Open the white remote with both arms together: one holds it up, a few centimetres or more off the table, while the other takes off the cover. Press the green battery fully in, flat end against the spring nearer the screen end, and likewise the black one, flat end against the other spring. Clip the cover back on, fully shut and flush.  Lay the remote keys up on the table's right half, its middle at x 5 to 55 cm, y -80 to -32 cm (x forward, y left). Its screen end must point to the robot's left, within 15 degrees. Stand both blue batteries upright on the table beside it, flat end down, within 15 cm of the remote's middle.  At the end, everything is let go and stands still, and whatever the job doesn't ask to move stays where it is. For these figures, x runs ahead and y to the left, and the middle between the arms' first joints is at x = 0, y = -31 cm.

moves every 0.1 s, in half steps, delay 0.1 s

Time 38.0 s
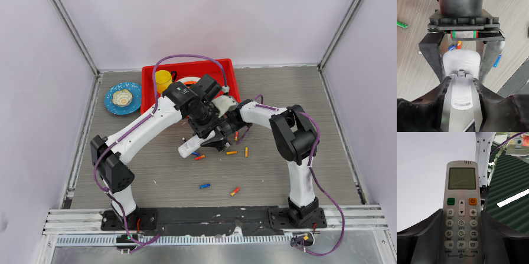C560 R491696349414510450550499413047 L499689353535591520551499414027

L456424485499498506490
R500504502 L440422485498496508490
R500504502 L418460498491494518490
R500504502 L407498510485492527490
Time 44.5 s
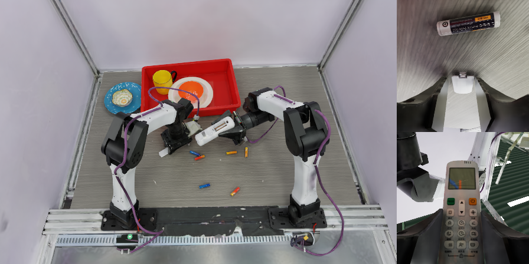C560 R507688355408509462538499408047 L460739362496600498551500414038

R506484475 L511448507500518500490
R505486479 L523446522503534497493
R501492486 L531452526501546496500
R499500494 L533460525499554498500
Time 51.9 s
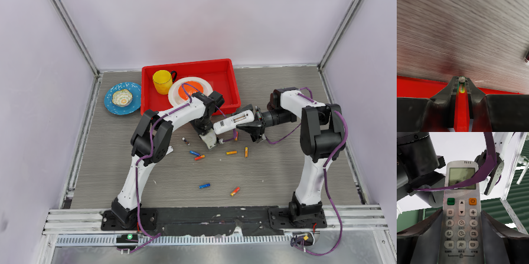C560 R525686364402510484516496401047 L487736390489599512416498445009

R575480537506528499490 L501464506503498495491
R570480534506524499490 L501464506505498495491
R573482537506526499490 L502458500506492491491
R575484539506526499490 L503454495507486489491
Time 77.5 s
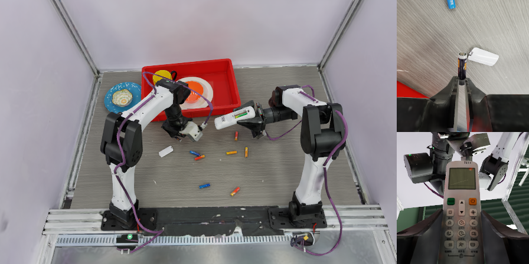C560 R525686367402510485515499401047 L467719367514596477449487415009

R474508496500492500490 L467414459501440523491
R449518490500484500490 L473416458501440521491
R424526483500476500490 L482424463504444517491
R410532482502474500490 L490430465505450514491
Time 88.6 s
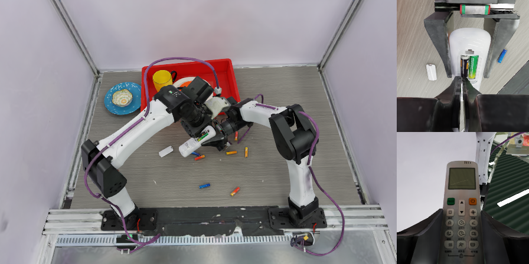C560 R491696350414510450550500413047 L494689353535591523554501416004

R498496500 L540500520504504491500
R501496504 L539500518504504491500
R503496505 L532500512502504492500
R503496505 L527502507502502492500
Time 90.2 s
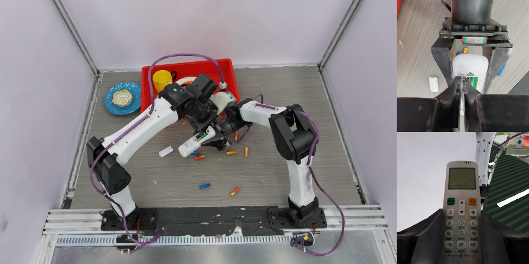C560 R491696350414510450550500413047 L499688357539588526554501416004

R499498496 L516514500
R499496498 L504500493
R499496498 L494486484501504496500
R499496498 L483472475501504494500
R499496498 L473460467501504494500
R499496498 L462450460502504492524
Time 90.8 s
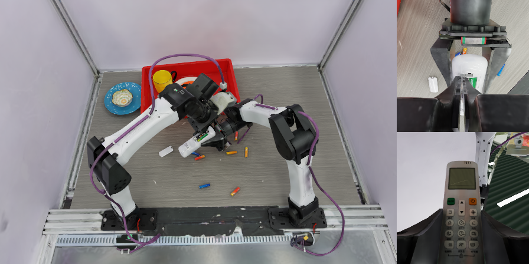C560 R491696349414509450550499413047 L499688356540588526553501415004

L451442455503502495524
R501502504 L454456460500502498517
R503502505 L462474470
R501502504 L470490478
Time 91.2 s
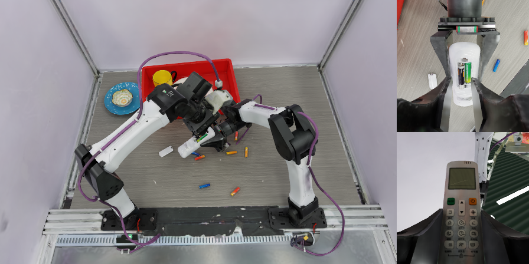C560 R491695349414508449551499414047 L497681353544585528553501415027

R501504502 L475496484
R501506502 L477496486
R502506500 L479494487
R502506500 L480494489
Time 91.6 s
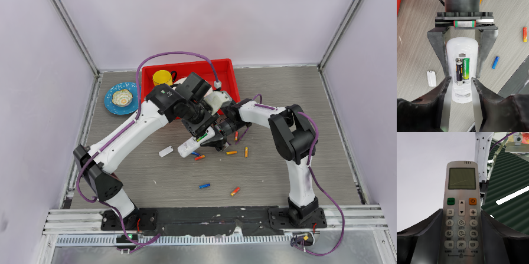C560 R491695349414508449551500414047 L496681351543586527553500415027

R500506500 L484494490
R500506500 L489494493
R500506500 L492498498
R500504500
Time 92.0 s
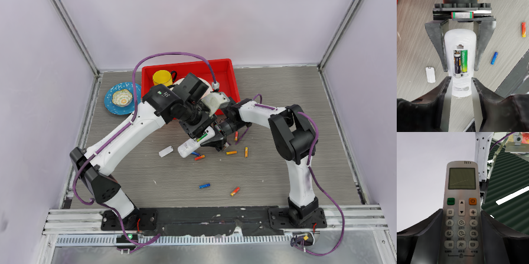C560 R491695349414508449551500414047 L494680349543586526552500415027

R500504500 L501504504
R500504500 L501504504
R500504500 L501502504
R500504500 L501502504
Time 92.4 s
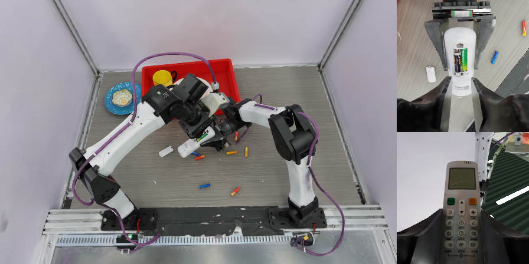C560 R491695349414508449551500414047 L494680349543587526552500414027

L501502504
L501502502
L503502503
L503502503
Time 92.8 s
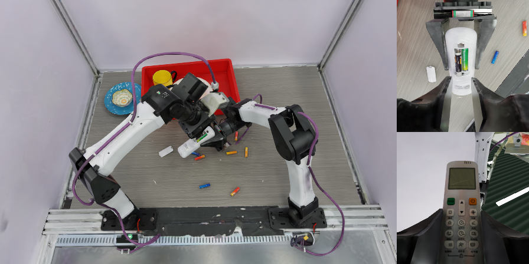C560 R491696349414509449551500414047 L494680350543587526552500415027

L503502503
L501502502
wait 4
L485518494499500504480
L468532488496500507480
L468528486496500507486
L465516485499500504500
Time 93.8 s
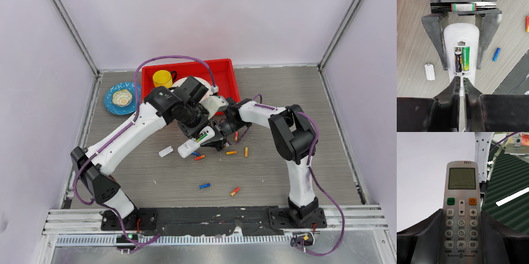C560 R491696349414509449551500414047 L491685349539589523552499415005

L468504486502500500500
L465506481501500502500
L474502488
L487504493501502502500
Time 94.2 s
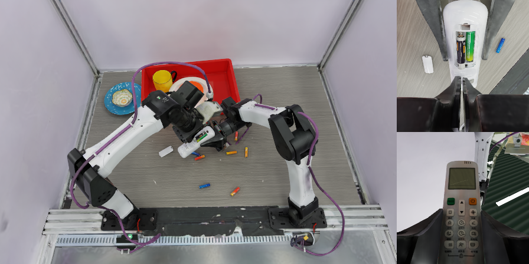C560 R491696349414509449551500414047 L487689347536591521553499415004

L492508498
L494508499501502502500
L498510501
L503508505501500502500
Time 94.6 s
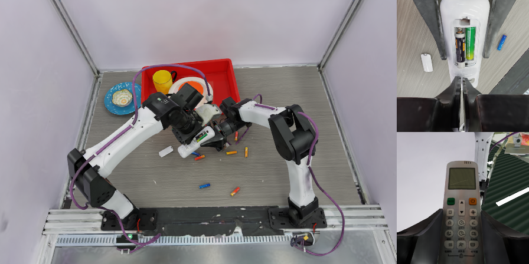C560 R491696349414509449551500414047 L486691346535592520552499415004

L507512506
L509516506499500504500
L507514506
L503508503
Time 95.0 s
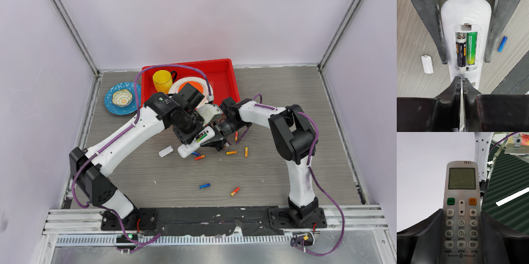C560 R491696349414509449551500414047 L487692347534592519552499414004

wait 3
L511494505504500499500
L522492512505498497500
L530488520507498496500
L539486524508498494500
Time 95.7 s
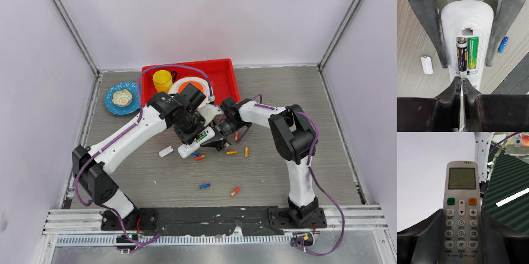C560 R491696349414510450551500414047 L487693348533592519552499414004

L545482525509498490500
R497498495 L552480525509498488500
R496498493 L548480522507500487500
R496498493 L552480523510500486500
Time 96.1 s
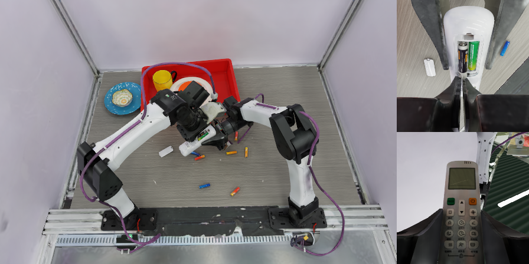C560 R492696351413510451549500413047 L489693350532592520552500415004

R496496493 L552482523510500484500
R496496493 L555482526511498482500
R496496493 L555482526511498482500
R496496493 L559480529511498480500
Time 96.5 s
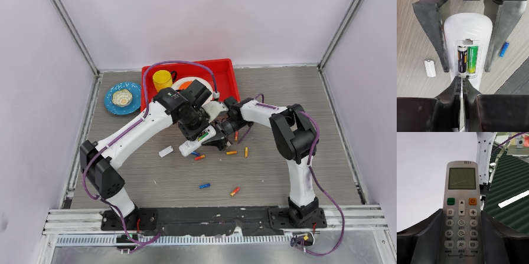C560 R492696350413510451549499413047 L490692350532593519552500415004

R496496493 L564478532513500479500
R496496493 L570476536514500477500
R496496493 L573476537516500477500
R496496493 L573476537516500475500
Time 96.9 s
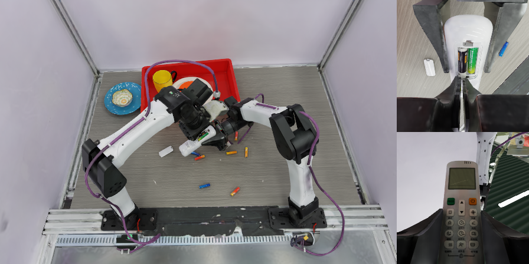C560 R492696350413510451549499413047 L490692351530593518552500415004

R496496493 L571476536516500475500
R496496493 L571476536517500473500
R496496493 L571476536517500473500
R496496493 L571476536517502471500
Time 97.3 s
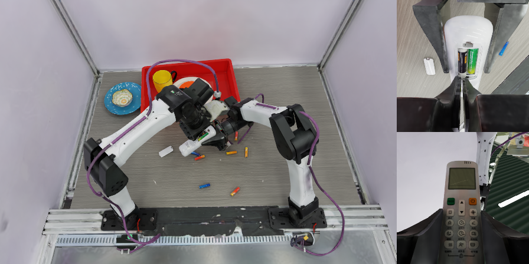C560 R492696350413510451549499413047 L490692351529594518553500415004

R496496493 L571476536517502471500
R496496493 L571476536517502471500
R496496493 L571476536517502471500
R496496493 L571476536517502471500
R496496493 L577478539517502471500
R496496493 L582478543517502471500
R496496493 L582478543517502471500
R496496493 L586478546519502472500
R496496493 L589480549519500472500
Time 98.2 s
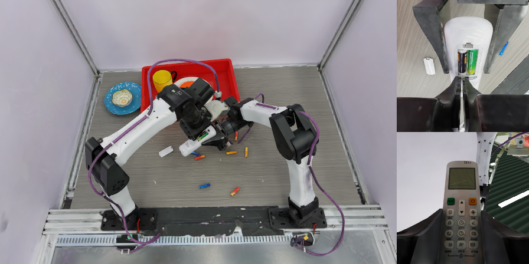C560 R492696351413510451549499413047 L491692351529594517553500415004

R494496492 L591478549520500470500
R494494492 L589478549520500470500
R494494492 L588478546520502468500
R494492492 L586478546520502468500
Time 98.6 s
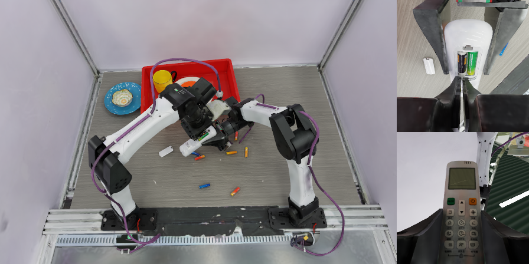C560 R492697350413511451549498413047 L493692352529594518553500415004

R495490495 L566480535516500475500
R495490495 L562482534516500475500
R495490495 L562482534516500475500
R495490495 L562482534516500475500
R495490495 L562482534516500477500
R495490495 L548468524516500475500
R495490495 L535456515517500473500
R495490495 L523444506517500473500
R497490495 L511434497517500473500
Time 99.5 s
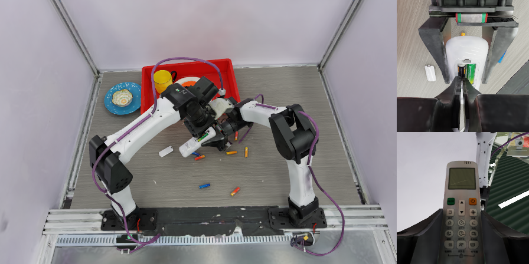C560 R491697350414511450550499413047 L495691353533592520552500415004

R501492502 L492432484514500477524
R509496515 L473436469508500483524
R510498517 L476454471505500489517
R509500515 L484472480501500494500
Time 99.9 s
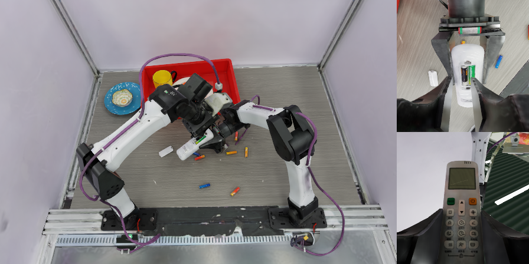C560 R490696347415509448552499415047 L495683352542587527552501414027

R507498512 L489490485
R503500505 L491498487
L491498487
L493498488
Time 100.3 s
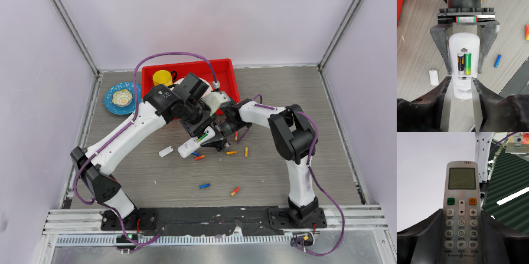C560 R491696349414509450551499414047 L495681351543586528552502414027

L492498490
L494496490
L496496493
L497494495
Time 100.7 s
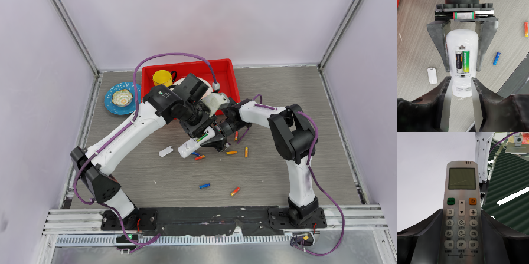C560 R491696349414509450551499414047 L494681350543587526551501414027

L499494498
hold
hold
hold
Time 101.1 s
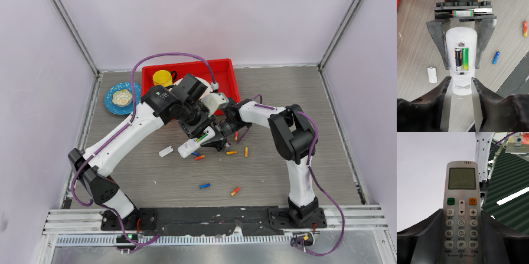C560 R491696349414509450551499414047 L493680350543586527551501414027

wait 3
L490484508497498503517
L478466515496496509517
L454478528489492518512
L437504538485492527500
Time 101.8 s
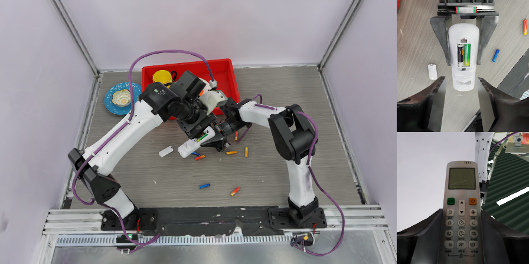C560 R491696349414509450551499414047 L492677351542587527553500415043

L431536530481494535500
L430554526478498538500
L432556527481502536500
L427558529481502535500
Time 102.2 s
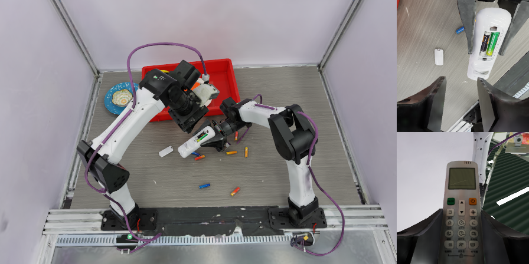C560 R491696349414509450551499414047 L483681356529593520559499419043

L426564531482504533500
L427570528482506531500
L431580522480508530500
L447566514484510525500
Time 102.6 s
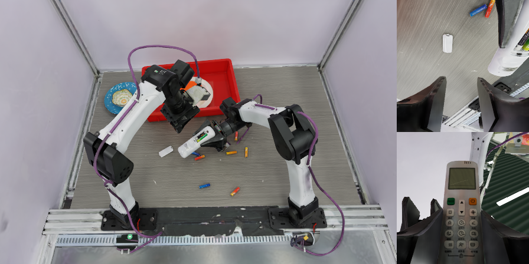C560 R491696349414509450551499414047 L473689360517598512561499421043

L453570513487512521500
L458576512489512520500
L455590516489514520500
L465570518494512515500
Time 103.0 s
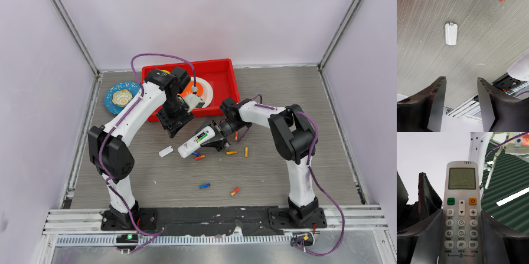C560 R491696349414509450551499414047 L466699360509600503560497420043

L472576520497512512500
L479582518500514508500
L481592512500514508500
L482574514502514507500
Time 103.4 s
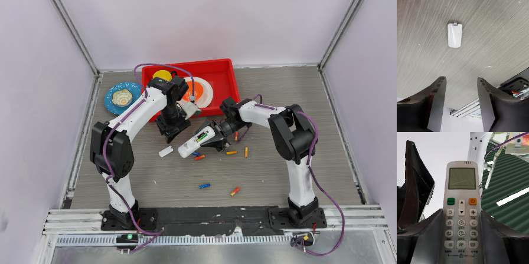C560 R491696349414509450551499414047 L462711360504600499558496418043

L489564520507512506500
L495554521507510504500
L494554515505510503500
L495548513503508505500
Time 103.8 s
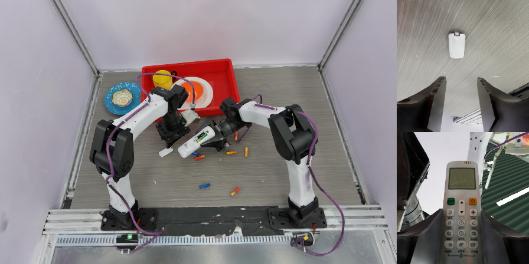C560 R491696349414509450551499414047 L461720360504600499555498417043

L493542511503508505500
L493538511501508504500
L492536508501508506500
L492534506499508506500
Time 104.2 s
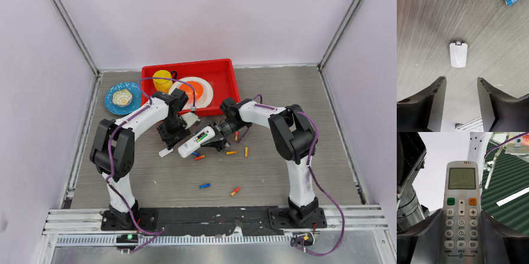C560 R491696349414509450551499414047 L461724361505600501554499416043

L493534504499508506500
L491534504498506508500
L491530502498506508500
L491524502498506508500
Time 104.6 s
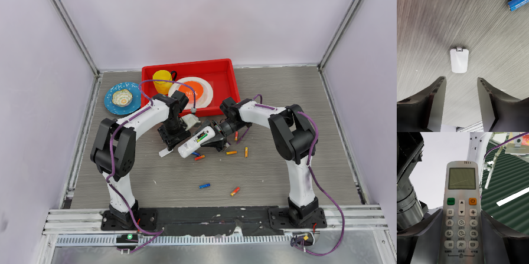C560 R491696349414509450551500414047 L461727362505600502554499416043

L491518502498506508500
L492514500496506507500
L490514500496506507500
L490514500496506507500
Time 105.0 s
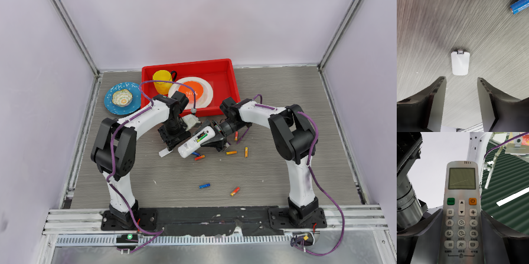C560 R491696349414509450551500414047 L461728362505600502554499416043

L492512500497506505500
L494508499499504504500
L496502499
hold
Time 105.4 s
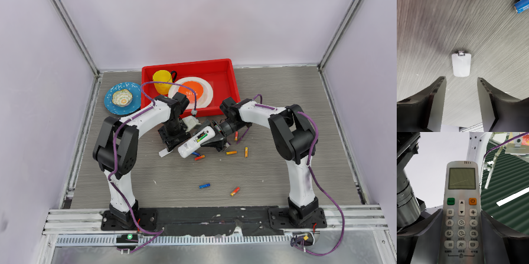C560 R491696349414509450551500414047 L460730362502600501552499415043

hold
hold
hold
L502518500
L501532502
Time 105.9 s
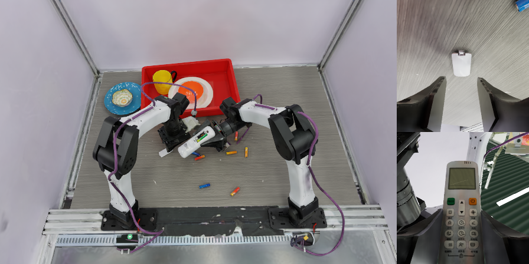C560 R491696349414509450551500414047 L460730362502600501551500414043

L501538502500502500500
L503540505
L504536507
L505526505
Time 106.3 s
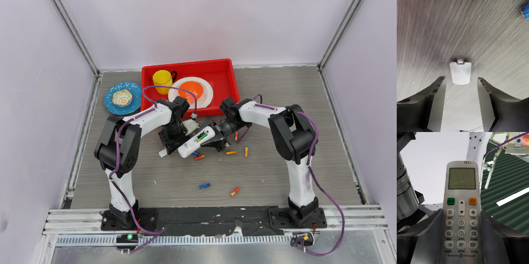C560 R491696349414509450551500414047 L460736361502600500551499414043

L505522505
L503520505
L503522503
L501522502
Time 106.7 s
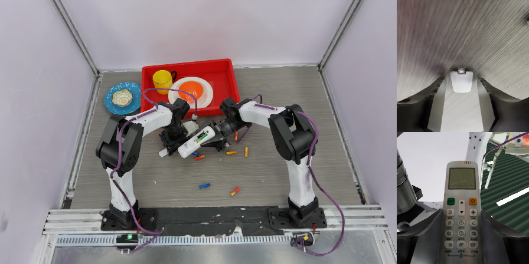C560 R491696349414509450551500414047 L460738362502600501551500414043

L501516502
L501514502
L501514502
L501514502
L501510502500500500474
L503506503500500500474
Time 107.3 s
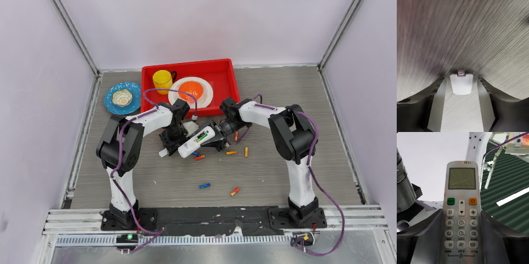C560 R491696349414509450551500414047 L460739361502600501551499414040

L501506502500500500481
L503506505500500500492
L503506503500500500492
L503506503500500500492
L503506503
L503506505
L503506505
L501506504
L503506503
L503506503
L503488503
L501472504
L501446504
L502422507
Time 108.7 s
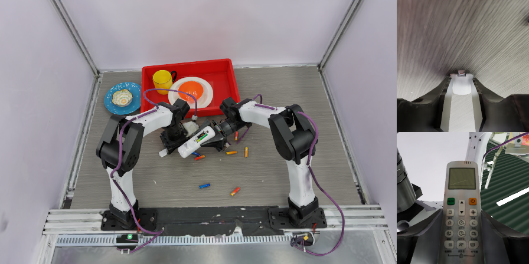C560 R491696349414509450551500414047 L460738362502600501551499414026

L503386503500496500490
L502360499498492500490
L511338490500490498490
L515330481501486496490
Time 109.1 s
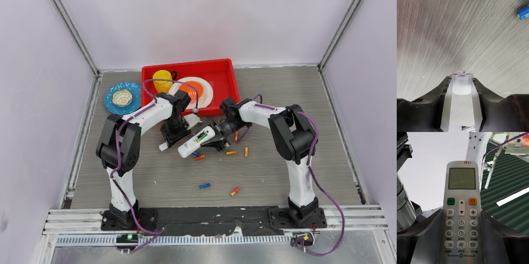C560 R491696349414509450551500414047 L462727365502600501551500414026

L527334465504486493490
L538340454507486489490
L555350442511490482490
L565356438514492475490
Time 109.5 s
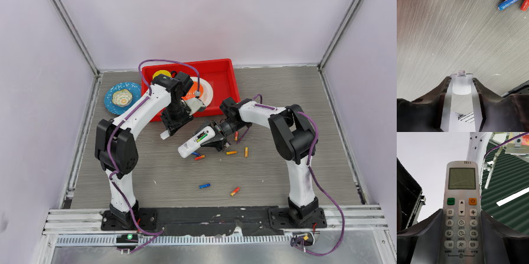C560 R491696349414509450551500414047 L467706366506600507554503416026

L576364434518494467490
L586370435522496462490
L587390437521498458490
L584406444519500457490
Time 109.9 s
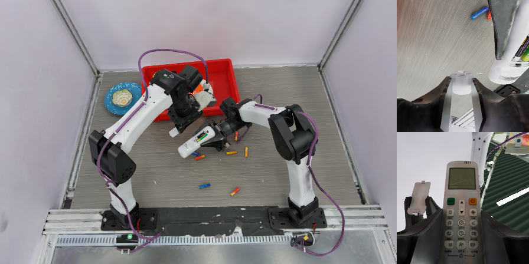C560 R491696349414509450551500414047 L479689359517597516554504416026

L571424454516498461490
L569448472515498465490
L564468481512498468490
L559482486509500471490
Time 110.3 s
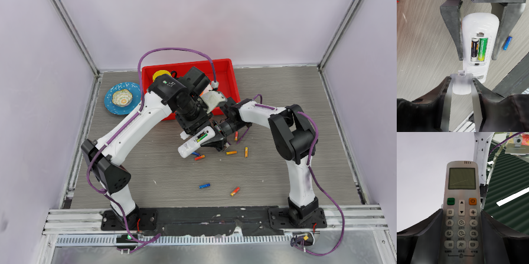C560 R491696349414509450551500414047 L489682353530593522552503415026

L550486488509500473490
L546480491508500475490
L540474489508500475490
L531468491508500477490
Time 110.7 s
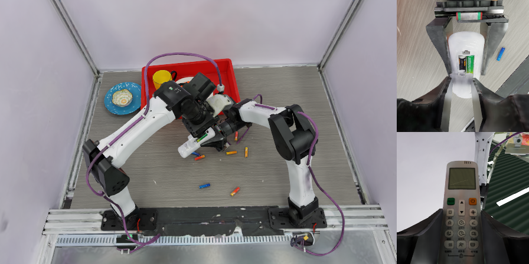C560 R491696349414509450551500414047 L495685352535591523551502414026

L522472493507498481490
L515476497506498483490
L510480500504498484490
L508482502504498484490
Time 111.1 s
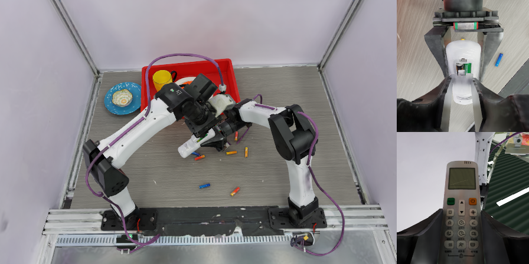C560 R491696349414509450551500414047 L497686352537590524551502414026

L508476500504498484490
L509474498503500486490
L507470498505500487490
L507470498505500487490
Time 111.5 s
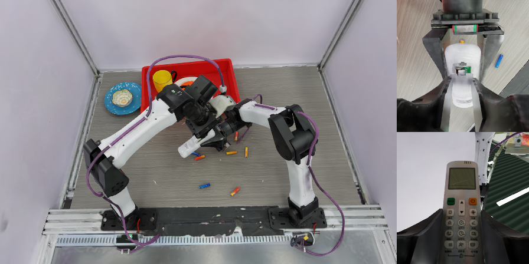C560 R491696349414509450551500414047 L497687353538589524551501414026

L507470498505498487490
L507470498503498486490
L505472497503500486490
L503478497502498490490
L502488499501498494490
L500498500
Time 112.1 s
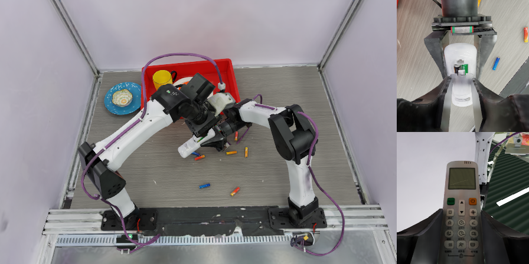C560 R491696349414509450551500414047 L498683352543587526551500414026

L500506502
L500506502
L500506502
L500506502
L500506502
L500506502
L500506500
L500506500
L500506500
L500506500
L500506500
L500506500
L500504500
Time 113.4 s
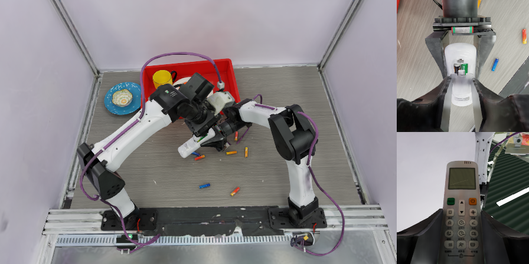C560 R491696349414509450551500414047 L498683352544586526551500414026

hold
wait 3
L500506502500500498490
L501514502499502498490
L505520505
